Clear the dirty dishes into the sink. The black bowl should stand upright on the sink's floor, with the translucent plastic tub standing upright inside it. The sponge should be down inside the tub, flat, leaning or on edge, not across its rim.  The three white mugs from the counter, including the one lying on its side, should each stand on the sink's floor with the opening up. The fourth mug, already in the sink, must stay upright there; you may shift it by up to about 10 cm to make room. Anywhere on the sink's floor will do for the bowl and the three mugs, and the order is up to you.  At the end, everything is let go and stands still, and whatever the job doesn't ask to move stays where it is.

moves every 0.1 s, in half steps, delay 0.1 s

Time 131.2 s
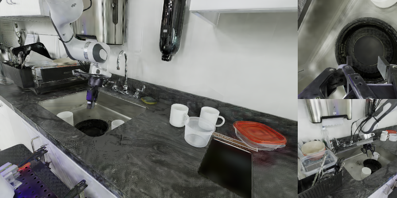C521 R429587433486590459497541591043e418454366

R535470454516524518506
R553478469518526519506
R565482483520530520507
R558486493521526518505
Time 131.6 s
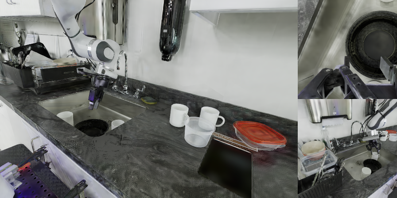C521 R437583426474591467508536593053e421449358

R570492500522528519506
R575496509523532517506
R562496512520526515500
R570500520522528514506
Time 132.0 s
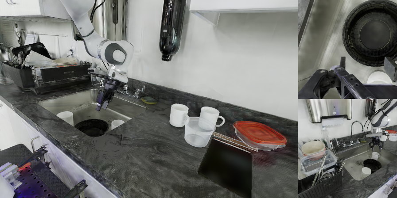C521 R448583424463591479520530593062e425448354

R576504527524532515506
R563506530520526513500
R575508533523528512506
R582510541523532512506
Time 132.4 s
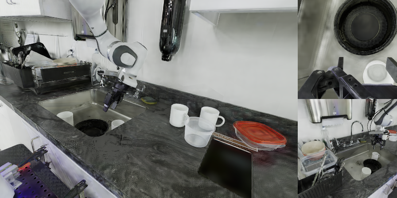C521 R457582423456590492534525591069e429449352

R573508543521526512500
R580506546524528511506
R588504552524532511506
R577504549522526510500
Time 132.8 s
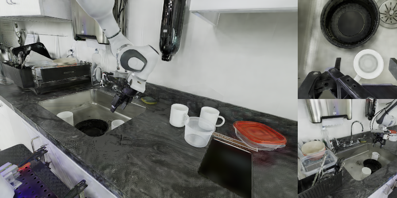C521 R467583426452588506547520586078e434450352

R584500552523528508504
R588498559525530507505
R580498557524526506505
R585494560524528506500
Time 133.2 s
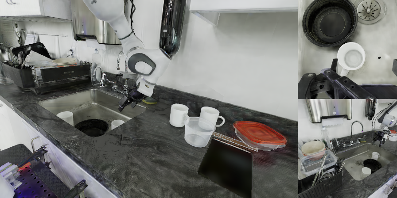C521 R478583430452585521560515579085e439453352

R590492564524530506500
R584492563523528503500
R586488569523528503500
R586484573523530503500
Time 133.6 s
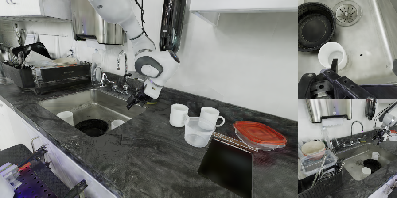C521 R488581436454582534571510570085e443455352

R583482574523530503500
R586478577523530503500
R587476580521532503500
R584476581521530503500
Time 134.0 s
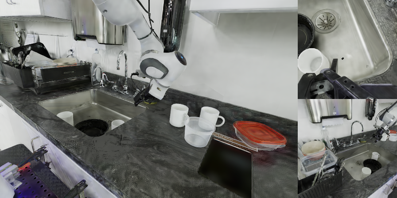C521 R498578443459578547580505560085e446458353

R570482570516524503500
R561484564514520502500
R556486557512516503500
R553486554510514502500
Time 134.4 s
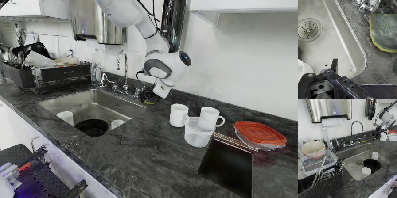C521 R507575450465575556585502552085e448461354

R548488550510512502500
R543490545510512502500
R539492541510510502500
R534492537509510504500
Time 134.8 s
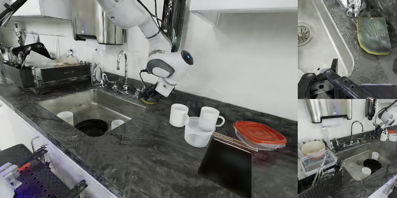C521 R511574454467574558587501549085e450463355

R532492536507508503500
R532492536507508503500
R531492533508508501500
R526494529508506501500
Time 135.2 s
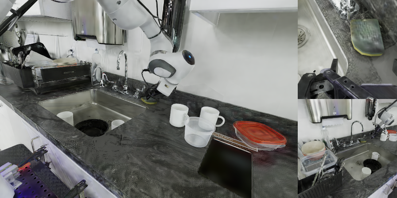C521 R514573456468574559588501547085e451464356

R521496527507506503500
R518496523507506503500
R516496523507506503500
R514496522507504503500
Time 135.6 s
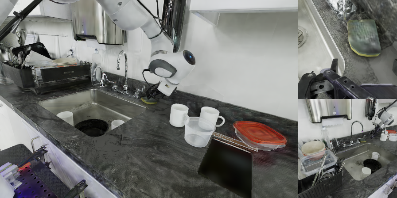C521 R515573457468574560589501546085e451465356

R514494522507504503500
R513496519505504502500
R510498513
R506500507
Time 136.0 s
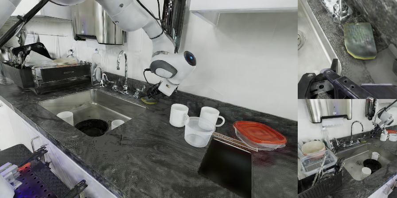C521 R516573459469572562590500544085e452466356

hold
hold
hold
R496498498
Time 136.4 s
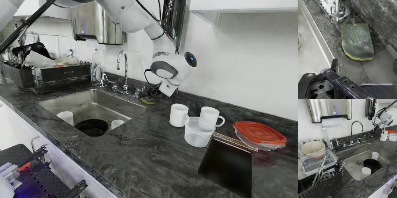C521 R517573460469571563590501544085e453467357

R497498497
R497498497
R497498497
R497498497
R497498497
R497498497
R487518514
R478534530
R477538532
R479546537
R485546535
R491542535
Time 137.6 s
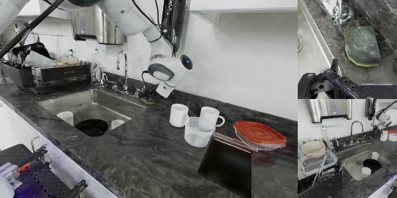C521 R513577463468571563590502544085e453469358

R497536531
R500530529
R503526528
R504524526
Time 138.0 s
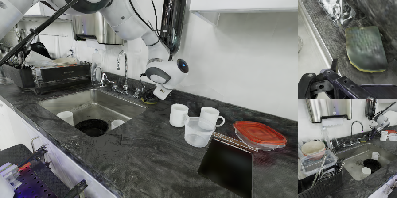C521 R511581466468571562590502544085e453471361

R502524525
R502524525
R500524524
R504520521
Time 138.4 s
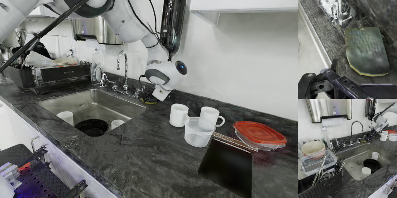C521 R510583468468571562590502544085e454473362

R505516518
R507512514
R508510512
R506510511
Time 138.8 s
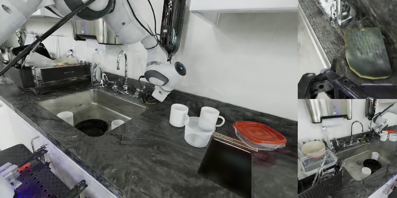C521 R510584469468571562590502544085e454474363

R505510509
R504508506
R503504503
hold
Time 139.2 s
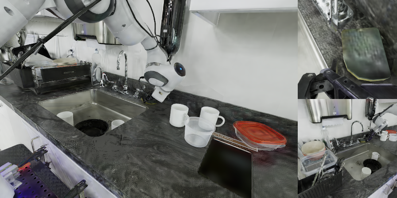C521 R510585471469571563590501544085e454475363

hold
hold
R500500496
R500500496
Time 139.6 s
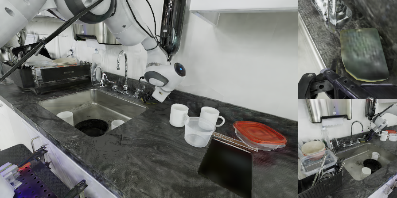C521 R511585471469571563590501544085e454475364

R497500497
R496500498
R496500498
R496498498
R497498497
R497498497
R497498497
R497498497500500500460
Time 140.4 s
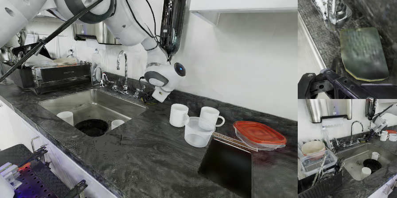C521 R511585471469571563590501544085e454475364

R497498497500500500460
R497498497500500500460
R497498497500500500460
R497498497500500500460
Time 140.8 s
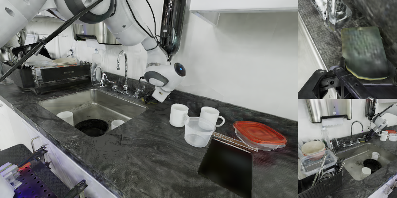C521 R511585471469571563590501544058e454475364

R497498497500500500460
R497498497501500498460
R497498497501498498460
hold
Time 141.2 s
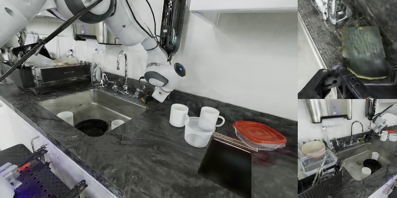C521 R511585471469571563590501544058e454475364

hold
hold
hold
R509480484
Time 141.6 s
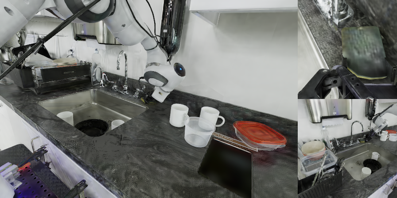C521 R510585470469571563590500544058e454475363

R518462469
R515458447496498498490
R505458430493492497490
R489468412486484496490
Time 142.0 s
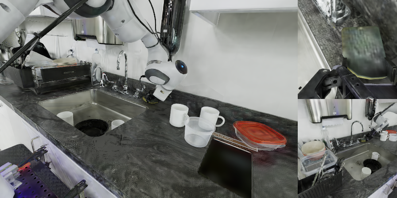C521 R513582467471572563590498543057e453472362

R475476399483476495490
R468480394479474493490
R467482391478472490490
R465482391477470488490
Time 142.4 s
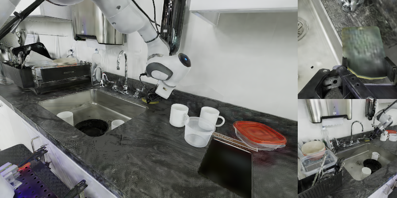C521 R512579454469578555586498551057e450465357

R468482400478470486490
R469482403478468486490
R469482401477468483490
R474484416479472484490
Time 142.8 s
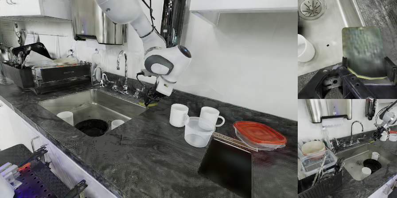C521 R509576440469585543578497562057e445458353

R477482413479470482490
R481478410478468480490
R487480426481472483490
R493474422481472478490
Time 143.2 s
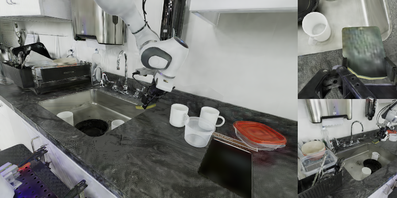C521 R506574427472591531569497573057e440452349

R500470417481468474490
R503474434486474478490
R510468432485472476490
R517462427484468471490
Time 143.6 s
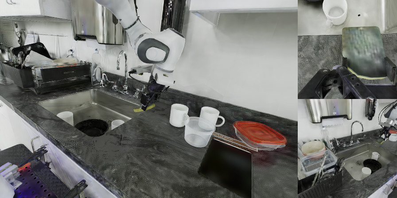C521 R505571416477595521558497581057e434447344

R519470443487474475490
R524462441488472473490
R530454437488468468490
R542444431488464464490
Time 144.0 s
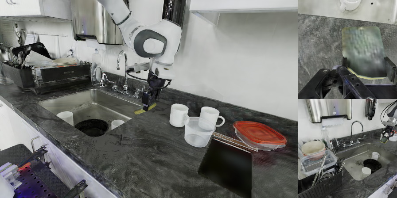C521 R507567407485598512546496588057e429443339

R547434429488462462490
R554428432491460461490
R560424435491460461490
R564420439494460460490
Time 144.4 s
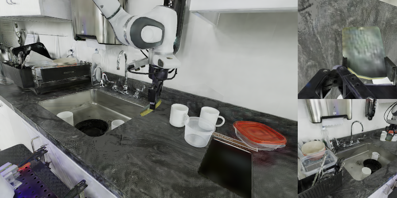C521 R513559396500600506529494596057e423439332

R570418441494460458490
R580418443496460459490
R588418440496460459490
R594428445497462462490
